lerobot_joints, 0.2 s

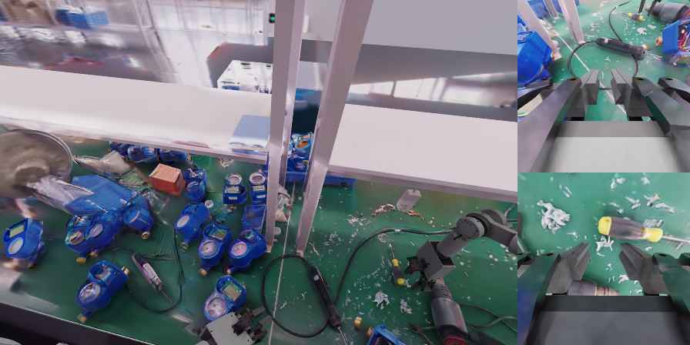R joints 113 -42 -128 -67 65 67 -70, 468 -573 40, 0 0 -100, 100 0 0, 44. L joints 78 89 -4 -86 39 54 -75, 322 -21 141, 49 -59 -64, -77 -63 0, 17. Torso joints 88. Base. Camera 106 -2 954, 71 -1 -71, 0 -100 1
{"right_j1.pos": 113.2, "right_j2.pos": -41.6, "right_j3.pos": -127.9, "right_j4.pos": -67.3, "right_j5.pos": 65.0, "right_j6.pos": 66.8, "right_j7.pos": -69.6, "right_grip.pos": 59, "left_j1.pos": 77.8, "left_j2.pos": 88.6, "left_j3.pos": -3.5, "left_j4.pos": -86.5, "left_j5.pos": 39.3, "left_j6.pos": 54.1, "left_j7.pos": -75.0, "left_grip.pos": 23, "t1.pos": 87.9, "forward.pos": 0.0, "left.pos": 0.0, "turn_left.pos": 0.0}

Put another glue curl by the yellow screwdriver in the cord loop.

{"right_j1.pos": 113.2, "right_j2.pos": -41.6, "right_j3.pos": -127.9, "right_j4.pos": -67.3, "right_j5.pos": 65.0, "right_j6.pos": 66.8, "right_j7.pos": -69.6, "right_grip.pos": 62, "left_j1.pos": 81.1, "left_j2.pos": 84.6, "left_j3.pos": -2.4, "left_j4.pos": -95.0, "left_j5.pos": 40.8, "left_j6.pos": 57.5, "left_j7.pos": -72.2, "left_grip.pos": 25, "t1.pos": 87.9, "forward.pos": 0.0, "left.pos": 0.0, "turn_left.pos": 0.0}
